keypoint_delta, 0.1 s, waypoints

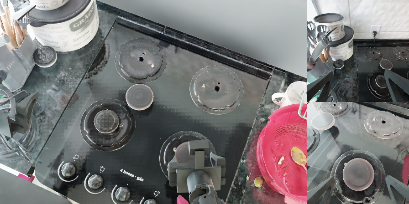R 102 924 220, -5 68 73, 100 0 7, 89. L -290 711 319, 38 37 85, 91 0 -41, 89. Camera 1013, 0 93 38, 100 0 0

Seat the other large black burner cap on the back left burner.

R480504570459501465458502518 L500501499496499502504500499
